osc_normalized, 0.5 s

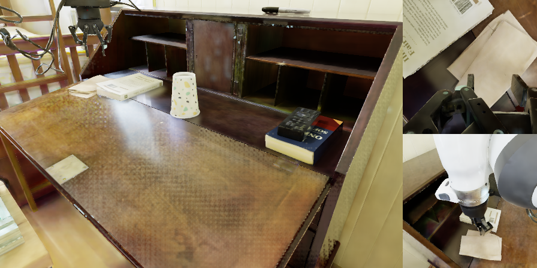R 501 247 119, -6 -7 -100, -86 50 2, 50. Camera 66 -669 302, 65 59 -48, 68 -74 0

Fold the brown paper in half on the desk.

[0.059, 0.039, -0.050, 0.061, -0.036, 0.257, -0.14]
